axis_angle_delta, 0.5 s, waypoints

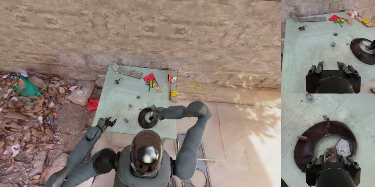R 465 -52 27, 19 17 -97, 68 -73 0, 39. L 373 284 169, 67 -26 -69, -35 -94 1, 45. Camera -87 25 1430, 51 4 -86, 10 -99 2

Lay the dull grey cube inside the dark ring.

right position: -0.1 -1.3 5.3; rotation: -0.47 -0.67 -0.57 0.1; gripper: 3.8
left position: 6.4 -3.1 -2.2; rotation: 0.47 0.73 -0.50 10.3; gripper: 4.4
